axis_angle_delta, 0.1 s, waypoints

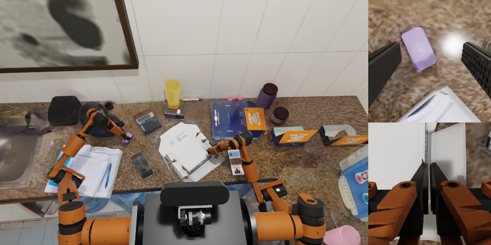R 467 -133 54, 34 24 -91, 57 -82 0, 2. L 568 361 90, 17 -25 -95, -77 -64 3, 65. Camera -83 21 1257, 53 -1 -85, -3 -100 -1

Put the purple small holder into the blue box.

right position: -0.1 0.0 -0.1; rotation: -0.72 0.60 0.34 0.7; gripper: 0.0
left position: 0.8 2.1 -0.1; rotation: 0.42 -0.60 -0.68 1.4; gripper: 6.6
